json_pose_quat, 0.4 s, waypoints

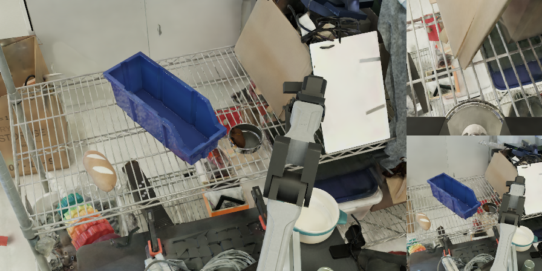R 524 -271 22, 53 -8 -84, -21 -98 -3, 14. Camera -358 177 1116, 65 -15 -74, -22 -98 0
{"arm": {"position": [0.524, -0.271, 0.022], "rotation": [0.013, 0.954, -0.105, 0.282], "gripper": 0.014}}

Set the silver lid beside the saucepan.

{"arm": {"position": [0.524, -0.276, 0.024], "rotation": [0.020, 0.950, -0.107, 0.294], "gripper": 0.000}}
